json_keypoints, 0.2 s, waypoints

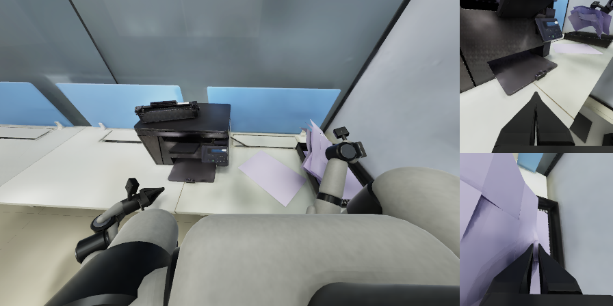R 491 -473 132, 56 -43 -71, -9 -88 46, 8. L 335 351 68, 69 -67 -26, -69 -72 1, 0. Base. Camera 61 60 574, 70 0 -71, 0 -100 0
{"right": {"points": [423.2, -421.2, 216.5, 492.2, -460.1, 125.2, 489.5, -485.2, 138.4]}, "left": {"points": [252.1, 432.0, 99.8, 328.4, 344.3, 68.3, 342.3, 358.7, 68.2]}, "base": [0.0, 0.0, 0.000]}

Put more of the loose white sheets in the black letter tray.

{"right": {"points": [419.3, -446.9, 202.7, 486.7, -494.0, 114.7, 484.7, -511.2, 124.7]}}
